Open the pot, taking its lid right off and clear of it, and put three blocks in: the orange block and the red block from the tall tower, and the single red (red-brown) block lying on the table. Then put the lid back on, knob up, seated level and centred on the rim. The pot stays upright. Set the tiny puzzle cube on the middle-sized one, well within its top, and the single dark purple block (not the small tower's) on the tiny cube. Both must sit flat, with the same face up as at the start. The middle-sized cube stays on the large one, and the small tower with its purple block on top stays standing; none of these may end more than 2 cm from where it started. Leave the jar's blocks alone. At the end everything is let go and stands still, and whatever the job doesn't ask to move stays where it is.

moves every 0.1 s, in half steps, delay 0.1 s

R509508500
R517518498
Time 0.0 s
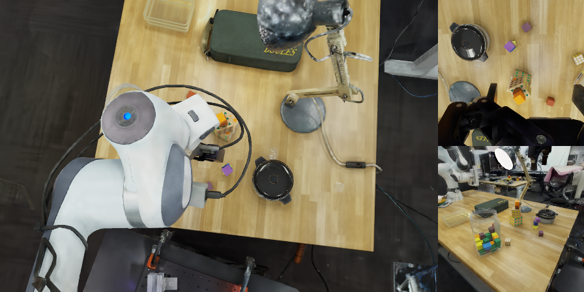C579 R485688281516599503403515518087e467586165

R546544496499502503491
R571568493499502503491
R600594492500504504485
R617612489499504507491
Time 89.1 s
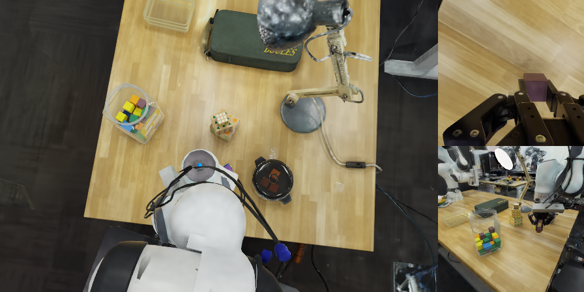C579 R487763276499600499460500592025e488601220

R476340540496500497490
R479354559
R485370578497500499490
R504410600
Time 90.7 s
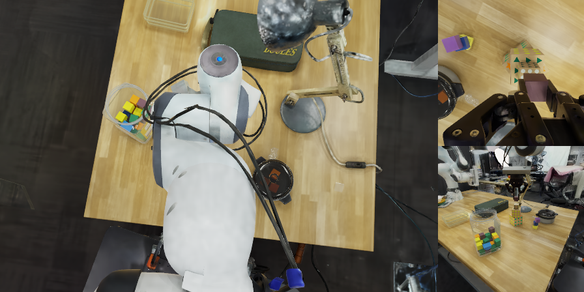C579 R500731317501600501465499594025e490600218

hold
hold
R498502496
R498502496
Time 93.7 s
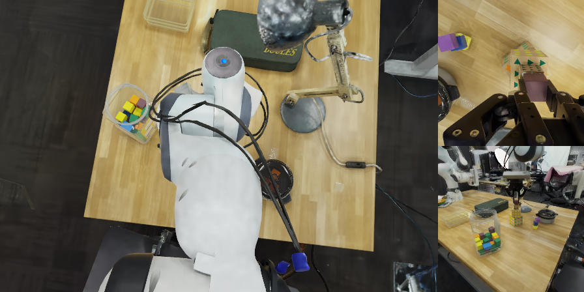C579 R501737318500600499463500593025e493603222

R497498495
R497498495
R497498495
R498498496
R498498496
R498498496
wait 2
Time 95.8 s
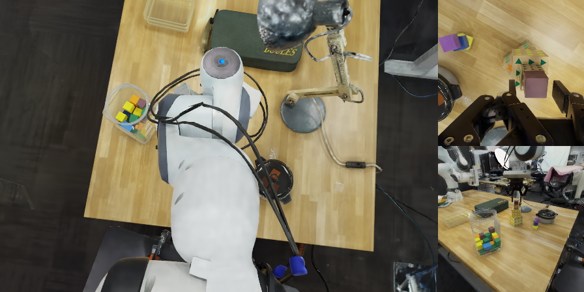C579 R501734316501600499464501593050e491600219

R491406480497498504509
R490414478500498504500
R490440478
R493462479
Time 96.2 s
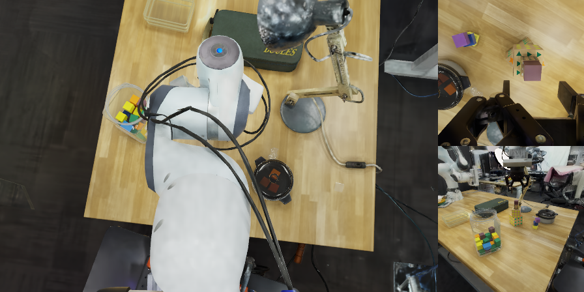C579 R501720316502600501465500594060e488596213

R492482481498496505500
R492494486497496506500
R493500490497496506500
R493500492497496506500
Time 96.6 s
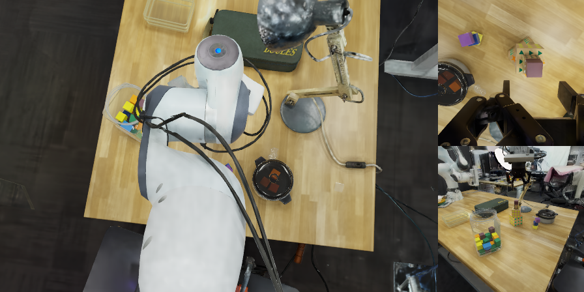C579 R501718314502600501465500594060e486594210

R493500495497496506500
R493500495497496506500
R495500496
hold
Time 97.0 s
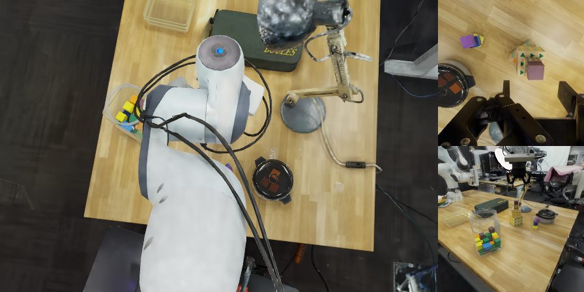C579 R500718313501600500463501593060e487594210

hold
hold
R499498503
R499498503
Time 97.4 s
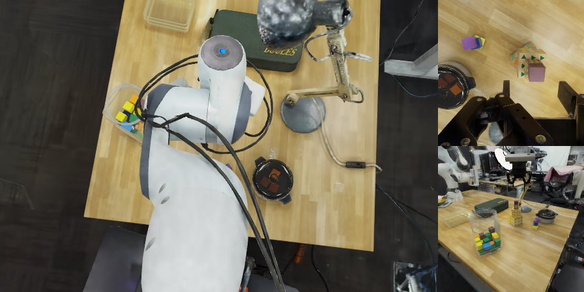C579 R500718313500600499463501593060e487594210

R500498504
R500498504
R500498504
hold
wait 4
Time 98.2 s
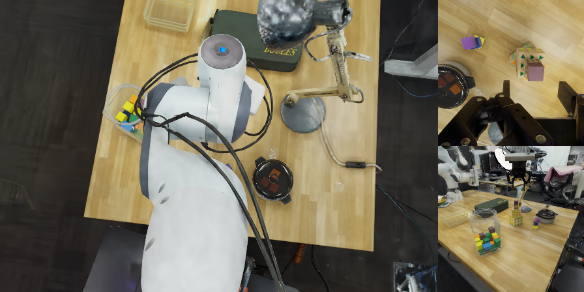C579 R500718313500600499463501593060e487594210

hold
hold
hold
hold
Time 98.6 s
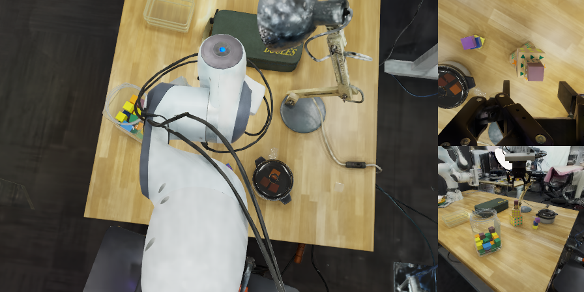C579 R500718313500600499463501593060e487594210

hold
hold
hold
hold
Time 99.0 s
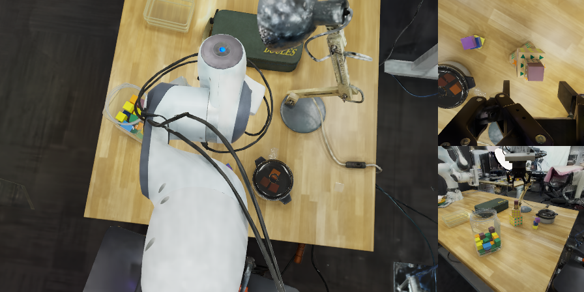C579 R500718313500600499463501593060e487594210

done
